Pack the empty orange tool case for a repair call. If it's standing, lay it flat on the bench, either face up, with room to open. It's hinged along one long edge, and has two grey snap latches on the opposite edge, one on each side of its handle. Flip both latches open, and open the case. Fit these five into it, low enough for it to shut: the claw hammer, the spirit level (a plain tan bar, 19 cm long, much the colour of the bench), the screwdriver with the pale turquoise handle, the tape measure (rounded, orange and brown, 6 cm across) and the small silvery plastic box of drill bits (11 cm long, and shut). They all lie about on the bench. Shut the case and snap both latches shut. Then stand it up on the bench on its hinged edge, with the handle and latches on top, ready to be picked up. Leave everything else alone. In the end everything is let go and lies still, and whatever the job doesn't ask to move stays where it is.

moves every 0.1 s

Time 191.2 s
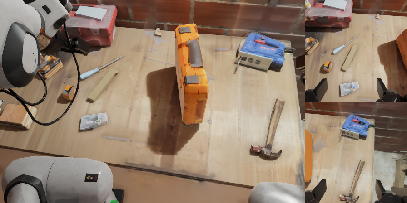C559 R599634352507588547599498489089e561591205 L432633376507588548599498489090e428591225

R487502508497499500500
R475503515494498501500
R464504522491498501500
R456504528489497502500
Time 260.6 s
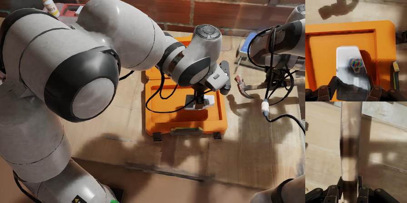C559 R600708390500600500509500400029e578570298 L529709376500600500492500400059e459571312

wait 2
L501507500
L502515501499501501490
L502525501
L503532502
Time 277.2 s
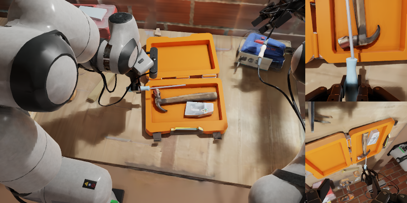C559 R584669428422557474501459409079e601616337 L473708391502600497499497400023e442566307

L531492458503503503490
L530493459503503503490
L530493459503503503490
L529493460503503502490
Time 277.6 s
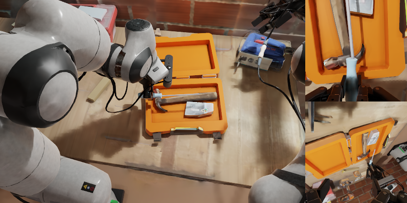C559 R584669428422557474501459409079e601616337 L485708382502600497493498400023e444565303

L526493462503503502490
L517493469503501502490
L513493473502500502490
L509493476502499502490
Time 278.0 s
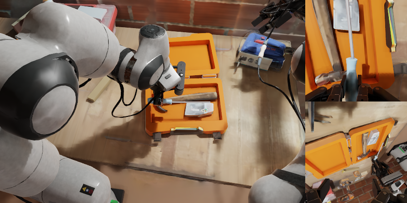C559 R584669428423557474501459409079e601616337 L494707376501600498488498401023e445565300

L507494477502499502490
L506494478
L504494479502499501490
L500494482502498501490
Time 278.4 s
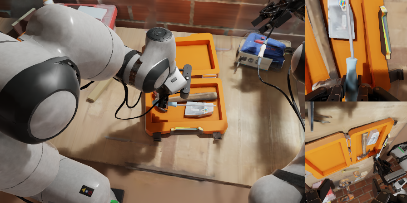C559 R584669428423558473501459409079e601615337 L498707373501600498486498401023e446565300

L497496484502498501490
L496499485502497501490
L496501485502497501490
L497503485502497501490
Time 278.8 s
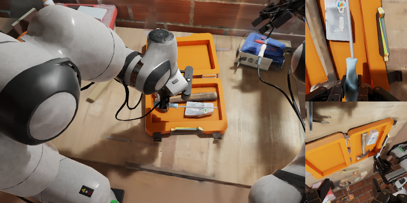C559 R584669427423557473501458409079e601615337 L499708371501600498485498401023e446565300

L497503486502497501490
L497502488502497501490
L496501489502497501490
L496500490502497501490
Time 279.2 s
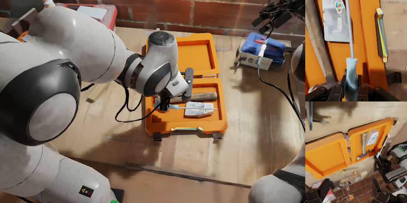C559 R583669427423557473501458409079e601615337 L499709371501600498485498401023e446565300

L496500490502497501490
L496500490502497502490
L495499491502498502490
L495497495
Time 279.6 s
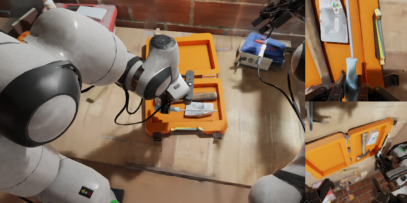C559 R584669427423557473501458409079e601615337 L500710368500600498487498401023e447565299

L494496499
L495495501
L496496502
L497498502
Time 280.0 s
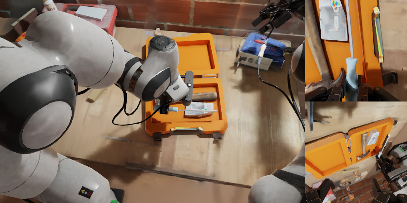C559 R584669427423558473501459409079e601615337 L499709368500600500487500401023e446564297

hold
hold
hold
L501502499
L501502499
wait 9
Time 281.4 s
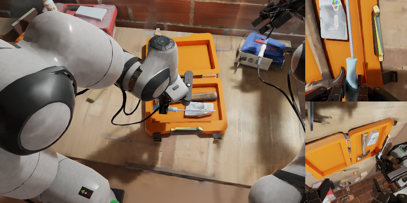C559 R584669427423558473501459409079e601615337 L498709368499600500487500401023e446564297

L503509501
L505517502499499499490
L505527502
L505534503
L504536504
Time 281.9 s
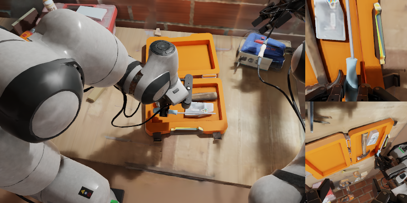C559 R584669427423558473501459409079e601615337 L498714367499600499487499401023e448565302

L504535503
L504528504
L504521504
L505513505
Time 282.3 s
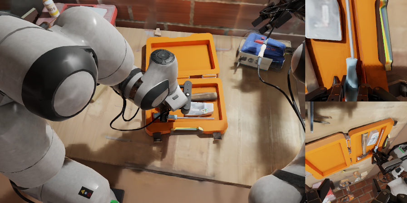C559 R584669427423558473501459409079e601615337 L498723367499600499487499401023e451568309

L505508505
L506505504
L506503504
L506502504501500499514
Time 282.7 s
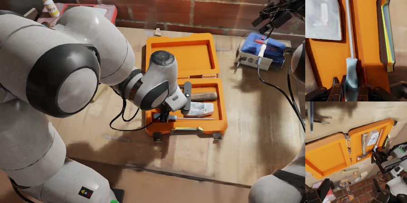C559 R584669427423558473501459409079e601615337 L498724367499600499488499401023e451568311

L506502504501500499511
L506502504501500499511
L504502502500499500505
L503503499
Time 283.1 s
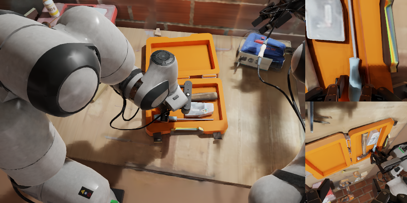C559 R584669427423558473501459409079e601615337 L499724368500600500488500401034e451568311

L503502500
L502502500
hold
hold
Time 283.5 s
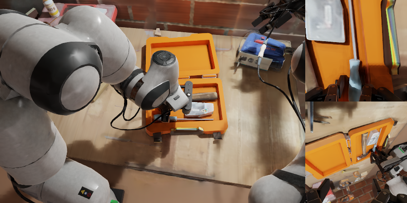C559 R584669427423558473501459409079e601615337 L499725368500600499488499401034e452569312

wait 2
L500488500
L500477500
L496456502
L492435504
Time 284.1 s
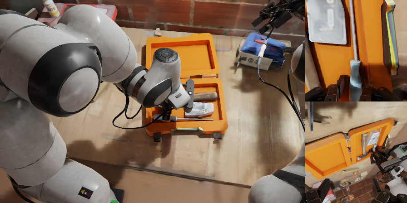C559 R584669427423558473501459409079e601615337 L500721369499600498489498401034e451568310

L479437511501494499540
L467446516502488498540
L457465519501484498540
L450482521500482498540
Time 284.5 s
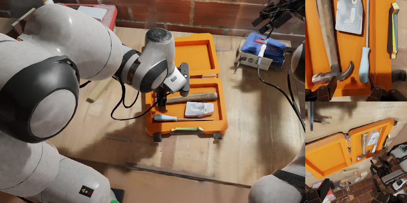C559 R584669427423558473501459409079e601615337 L494707375498600500500500400067e445565300

L450492520500481498529
L452495519500480498517
L455494519500480499500
L457494519500481499500
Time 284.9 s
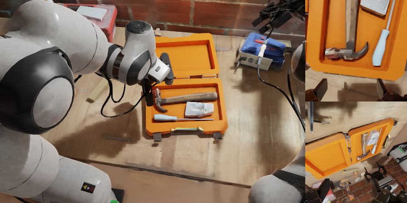C559 R584669427423558473501459409079e601615337 L480707383499600499519500402089e443564301

L457493521500481499500
L457493524500480499500
L458493525500481499500
L458494527500481499500
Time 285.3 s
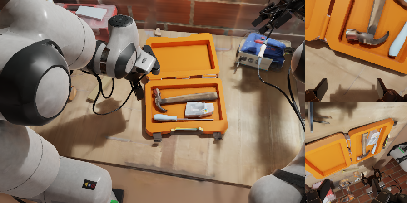C559 R584669427423558473501459409079e601615337 L469706388499600500536500407089e441564301

L458496528499481499500
L459498528499481499500
L458499528499481500500
L458500529499481500500
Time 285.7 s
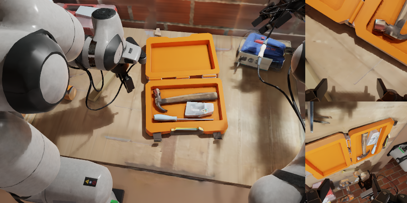C559 R584669427423558473501459409079e601615337 L456705397500600500555500417089e439565305

L459499528499481500500
L458499529499481500500
L457499530499481500500
L457498529499481500500
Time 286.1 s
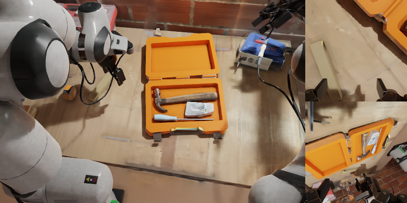C559 R584669427423558473501459409079e601615337 L446704404500600500569500427089e437566309

L460499527499483499500
L466499523499485499500
L472499519499488499500
L481499514499491499500
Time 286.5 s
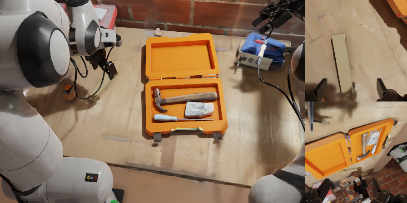C559 R584669427423558473501459409079e601615337 L435704411499600500579501439089e436568314

L485501511499492499500
L488503509500494498500
L488504508500494498500
L489505507500495498500
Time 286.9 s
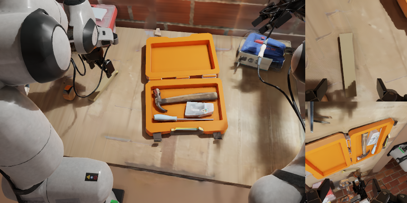C559 R584669427423558473501459409079e601615337 L431706413498600499583501444089e435569317

L490504508500495498500
L491504508500495498500
L491504509501495498500
L492503507501496498500
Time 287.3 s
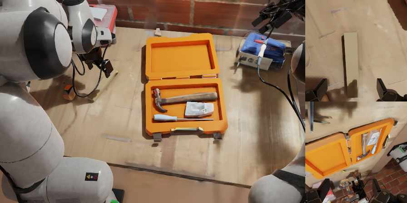C559 R584669427423558473501459409079e601615337 L429707414498600498585501447089e435570320

L494502506501497498500
L496500505501498498500
L497499505501499497500
L497498504501499497500
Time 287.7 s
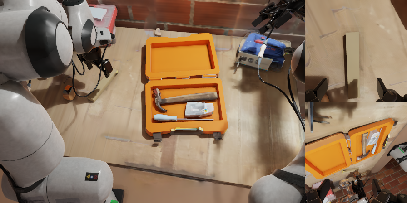C559 R584669427423558473501459409079e601615337 L428708415498600498586501448089e435570320

L497498504501499497500
L497499503
L499499502
hold
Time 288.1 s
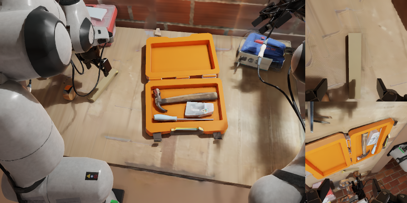C559 R584669427423558473501459409079e601615337 L427707416500600499587499450089e435570320

hold
hold
hold
hold
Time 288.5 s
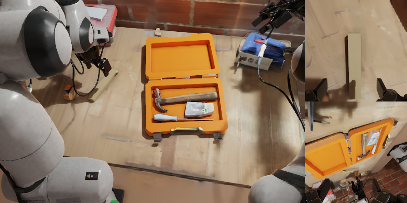C559 R584669427423558473501459409079e601615337 L427707416500600499586499449089e434571321

hold
L501515499500500500472
L501530498500500500472
L502541497500500500473
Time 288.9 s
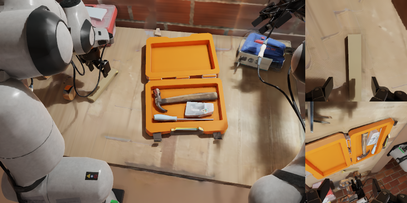C559 R584669427423558473501459409079e601615337 L428711416501600499586499449067e435572323

L501549495500500500489
L501551494
L501541494
L500530495
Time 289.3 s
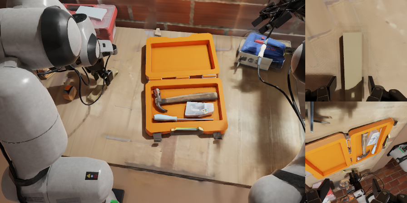C559 R584669427423558473501459409079e601615337 L428725416500600499586499449061e435577332

L500516496
L500507498
hold
L501498499
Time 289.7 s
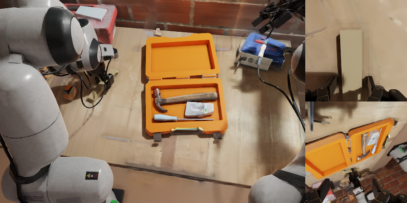C559 R584669427423558473501459409079e601615337 L428729415500600499586499449061e435579334

L501497499
L501497498
L501497498500500500460
L501497498500500500460
L500497498500500500460
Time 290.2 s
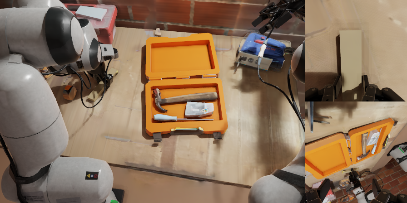C559 R584669427423558473501459409079e601615337 L428729415500600499586499449045e435579334

L500497498500500500460
L500496496499500500466
L500496496499500500466
L500496496499500500466
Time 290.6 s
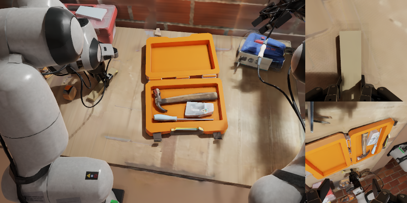C559 R584669427423558473501459409079e601615337 L428729416500600499586499449034e435579334

L500496496
L500496496
L500496496
L500496497
L500487497
L500478497
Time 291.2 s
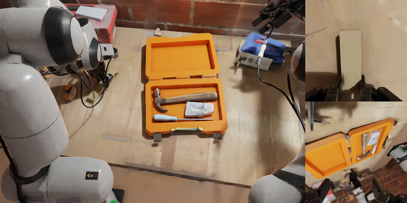C559 R584669427423558473501459409079e601615337 L428728415501600498586499449034e435578333

L502455498501503500490
L503436498501505500490
L510427494501508501490
L516425490501509501490
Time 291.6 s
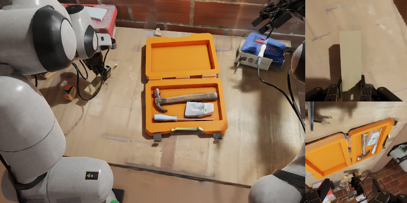C559 R584669427423558473501459409079e601615337 L430713415502600498584497446034e435572324

L527445485502512502490
L536467480502514502490
L540486477501514502490
L542498476500514502490
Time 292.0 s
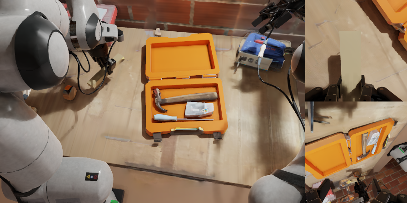C559 R584669427423558473501459409079e601615337 L441700411503600499577497436034e436567313

L542501477500514503490
L540500479501514503490
L541498480502514503490
L541496480502514502490
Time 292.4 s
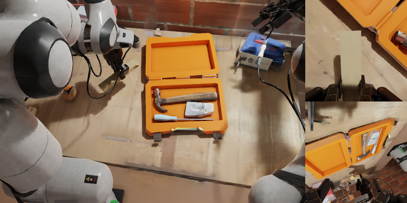C559 R584669427423558473501459409079e601615337 L454701405502600497568496426034e439567310

L540495481503514502490
L540496481503514502490
L540496481503514502490
L540496481503513502490
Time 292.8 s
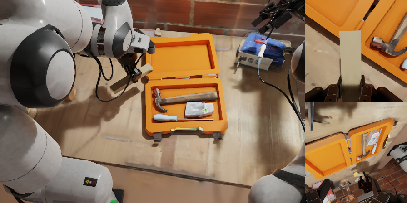C559 R584669427423558473501459409079e601615337 L466701401501600497559496419034e441566308

L540497482503514501490
L541497482503514501490
L540497483503513501490
L541497483503513501490
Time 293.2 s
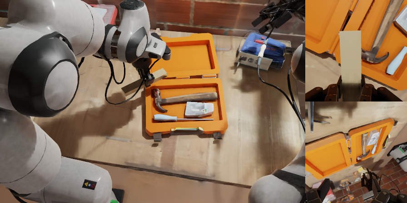C559 R584669427423558473501459409079e601615337 L481700394501600496546496411034e443566306

L542496483503513501490
L541496483503513501490
L542496484503514501490
L543496485503514501490
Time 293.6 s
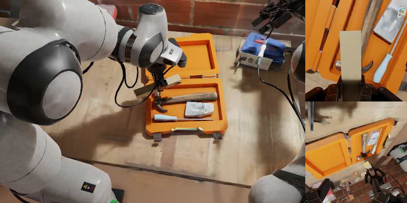C559 R584669427423558473501459409079e601615337 L494700388501600496535496406034e446566305

L542495487503514501490
L544495488503514500490
L545496489503514500490
L545497489503513501490
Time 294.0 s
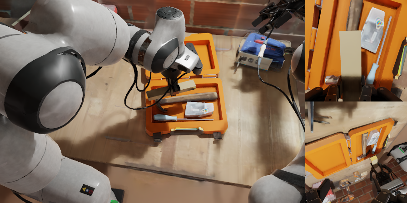C559 R584669427423558473501459409079e601615337 L506699382501600498522498402034e448566304

L545499490502513501490
L543501492502512501490
L539503494501510501490
L534505497501509501490
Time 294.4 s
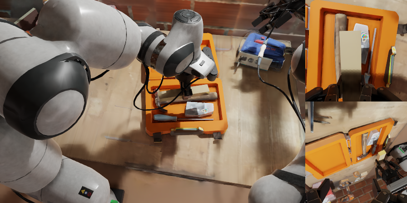C559 R584669427423558473501459409079e601615337 L517697377501600499511499401034e450566303

L527506500500507501490
L523509502500506501490
L520510503501505501490
L518511503501504501490
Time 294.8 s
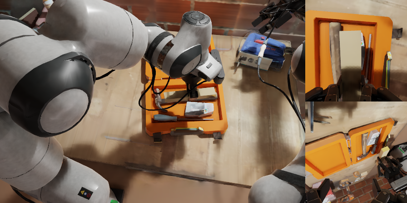C559 R584669427423558473501459409079e601615337 L522698376501600499506499400034e451567305

L518512503501504501490
L518511503501503501490
L518511504501503500490
L518511504501503500490
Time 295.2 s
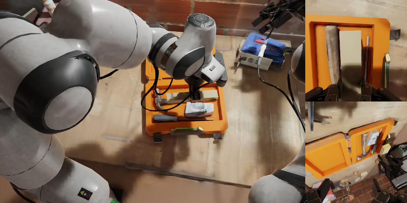C559 R584669427423558473501459409079e601615337 L524699374500600498503498400034e452567306

L516510505
L514509506
L512507507
L511507507
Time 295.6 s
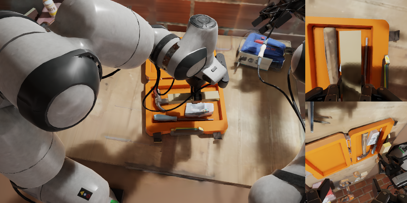C559 R584669427423558473501459409079e601615337 L525700374500600498502498400034e453568307

L511506507
L510506506
L507505504
L503503503
